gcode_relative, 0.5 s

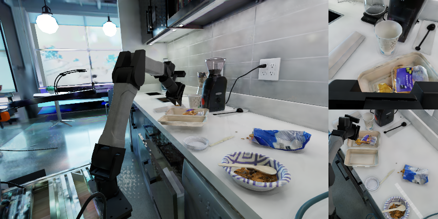R 503 251 90, 74 20 -64, 24 -97 -3, 35. Camera -103 -444 283, 58 78 -23, 80 -60 -4

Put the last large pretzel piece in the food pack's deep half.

G91 G1 X1.2 Y3.7 Z-24.9 A-1.4 B2.1 C-0.1 S33.9
